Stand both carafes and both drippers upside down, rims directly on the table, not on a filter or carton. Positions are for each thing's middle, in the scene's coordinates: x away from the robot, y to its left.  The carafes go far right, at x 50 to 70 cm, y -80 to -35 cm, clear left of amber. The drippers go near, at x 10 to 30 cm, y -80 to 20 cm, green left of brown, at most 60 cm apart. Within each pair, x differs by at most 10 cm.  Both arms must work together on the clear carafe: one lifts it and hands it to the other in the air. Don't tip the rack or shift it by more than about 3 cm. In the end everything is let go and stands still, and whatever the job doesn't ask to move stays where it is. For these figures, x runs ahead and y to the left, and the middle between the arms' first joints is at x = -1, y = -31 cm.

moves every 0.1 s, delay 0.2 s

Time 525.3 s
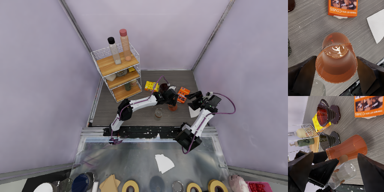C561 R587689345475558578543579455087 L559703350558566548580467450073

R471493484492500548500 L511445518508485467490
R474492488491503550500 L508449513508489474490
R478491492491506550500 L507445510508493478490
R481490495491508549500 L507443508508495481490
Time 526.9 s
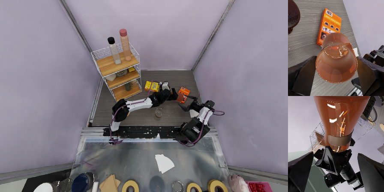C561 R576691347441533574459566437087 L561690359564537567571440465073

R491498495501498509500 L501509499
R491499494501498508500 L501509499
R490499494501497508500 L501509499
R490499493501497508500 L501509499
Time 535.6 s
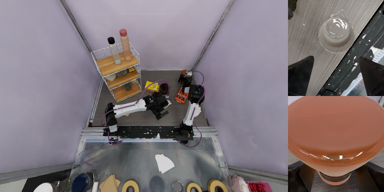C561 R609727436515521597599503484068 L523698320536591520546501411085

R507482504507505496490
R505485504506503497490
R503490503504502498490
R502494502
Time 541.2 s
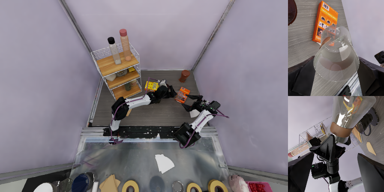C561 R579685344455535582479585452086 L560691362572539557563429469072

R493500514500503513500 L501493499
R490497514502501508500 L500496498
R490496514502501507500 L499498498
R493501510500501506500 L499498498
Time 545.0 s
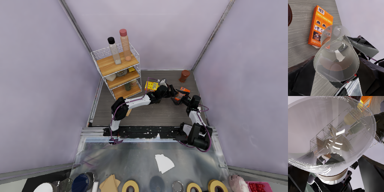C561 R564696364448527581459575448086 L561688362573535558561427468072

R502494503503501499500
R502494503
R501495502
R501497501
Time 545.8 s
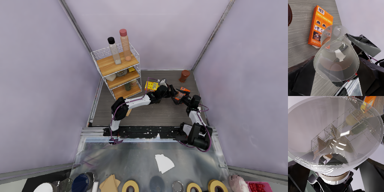C561 R565695365449525582459577451086 L561688362573535558561427468072

hold
hold
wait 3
R500500500500500500460
R500500500500500500460
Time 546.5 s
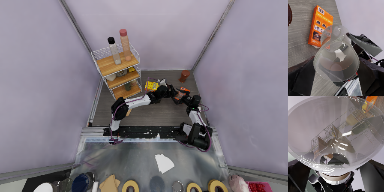C561 R565694365449525582459577451086 L561688362573535558561427468072

R500500500500500500460
R500500500500500500460
R500500499500500500460
R500500500500500500460
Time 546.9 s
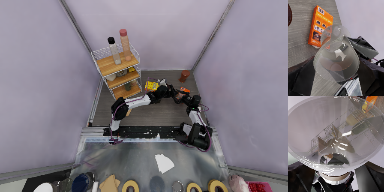C561 R565694365449525582459577451068 L561688362573535559561427468072

hold
hold
L500500500500500500515
L500500500500500500515
L500500500500500500515
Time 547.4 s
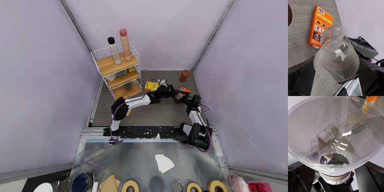C561 R565694365449525582459577451068 L561688362573535559561427468072

L499504499
L498507499499500503500
L498507499499500503500
L498507499499500503500
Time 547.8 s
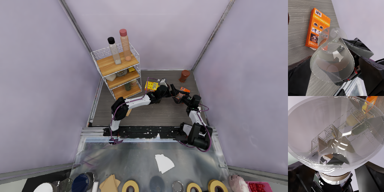C561 R565694365450525583459577451068 L562686363574532559559426467085

R506499505503498498490 L491505492498500504500
R513498512507497496490 L484503486497499504500
R520497525512495489490 L472497476498499504500
R525492536519494482490 L462490468
R521486547526492473490 L460485467
R516482552532491466490 L462486471
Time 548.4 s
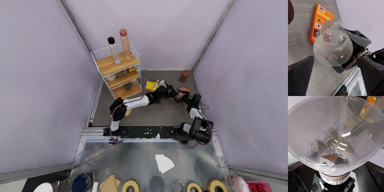C561 R568698370449527581460577449068 L558687359573536558561427469086

R509485551534490462490 L471493480500499501500
R505488548535490460490 L477502486
R499493544534490459490 L486510493499499503500
R497496543534491458490 L491514496499499504500
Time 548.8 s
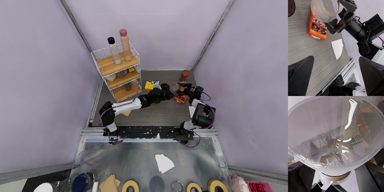C561 R574695386449523583486593466068 L548677350575532558558425467086

R496497542534493458490 L494516497499499504500
R496498542534493458490 L495514497499499504500
R495498542534494458490 L495513497499499504500
R496499543535494458490 L495513498499499504500
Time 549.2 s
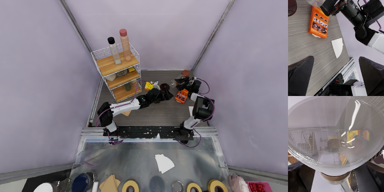C561 R572696399447520583523597492068 L546677350575532558558425467086

R496500544535494458490 L496511498499499503500
R496501545536494458490 L497507499
R496503546536495458490 L498502500
R496505546536495458490
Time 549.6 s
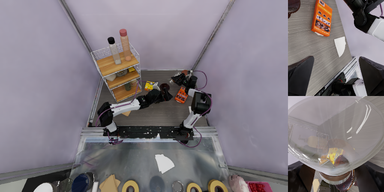C561 R569699411446517583555581519068 L545680349574535558560427468086

R496509546536494458490 L500498500
R497512547535494458490
R497515544534494461490
R498516541532495464490
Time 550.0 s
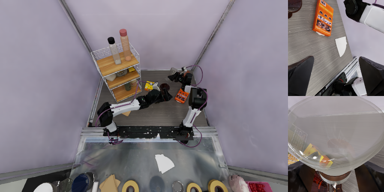C561 R565705424444515582576548543068 L545680349573535558561427468086

R498515533527496472490
R498513526523496478490
R501512515515498487490
R504513508509500493490
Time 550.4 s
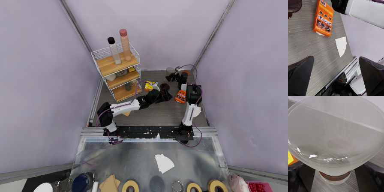C561 R563716434442515580582514556068 L545680349573535558561427468086

R505504505507501497490
R505496504506501498490
R505492504506501498490
R504490503506501498490
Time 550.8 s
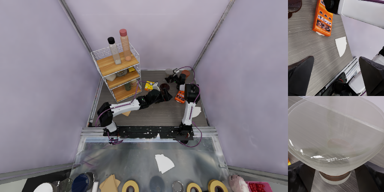C561 R563722436442516580581507558068 L545680349573535558561427468086

R504490503506501498490
R504490503506501498490
R504491503505501498490
R504494502504501499490
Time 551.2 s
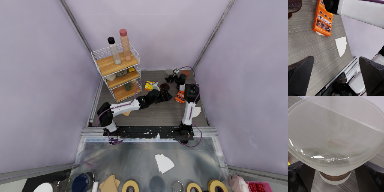C561 R563722436442515580581506558068 L545680349573535558561427468086

R503496501
R502498500
hold
R501501499
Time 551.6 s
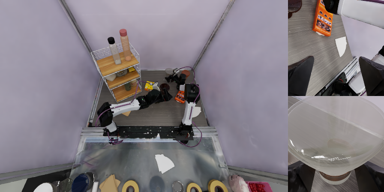C561 R563720437442512580581502558068 L545680349573535558561427468086

R500502498
R500502498
R500502498
hold
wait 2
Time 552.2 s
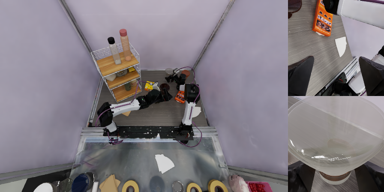C561 R563720437442512581581502558068 L545680349573535558560427468086

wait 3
R499506500 L495502492499499501500
R499512500 L489504484497497502500
R500517500501500500490 L488501479498498501500
R500522501 L488492480
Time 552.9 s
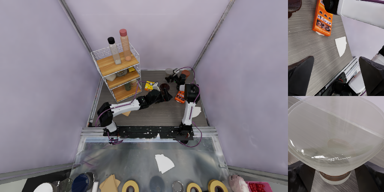C561 R563721437442512581581502558068 L545681348573536558561427468086

R500526501 L490489490
R500527500 L492493498
R500521500 L493500502
R500515500 L494503502
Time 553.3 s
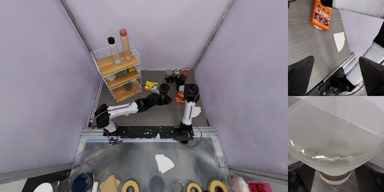C561 R563724437442511581581501558068 L543680342574535558560426469086

R500510500499500500490 L495502502
R501509500 L496500501
R501510499498500500519 L498499501
R500510499498500500519 L499498501
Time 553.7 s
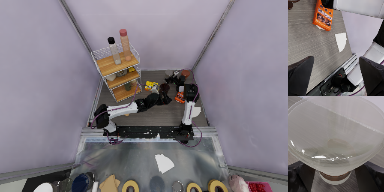C561 R563725437442511581581501558068 L542680342572537559562427470086

R500510499498500500518
R499511499497500500500
R500513499496500500500
R500513498496500500500
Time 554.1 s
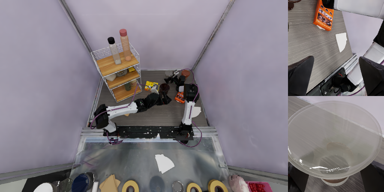C561 R563724437442510581581500558086 L542680342572537559562427470086

R500513499496500500500
R506516488491499498500
R513519477486498495500
R522514461480498493500
R530498451479498492500
R537471447477503497500
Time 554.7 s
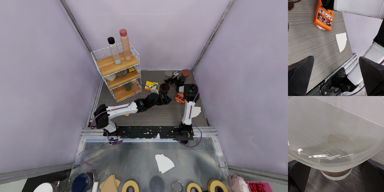C561 R564731434442518580581504558086 L542680342572537559562427470086

R538460445473508502500
R525461448470512509460
R512466451467515513460
R493479445461517516464
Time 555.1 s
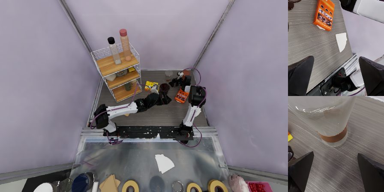C561 R577723421448536577585512552080 L542680342572537559562427470086

R482486439457518516491
R469484432457518514494
R458479427458516512500
R452478423459514510500
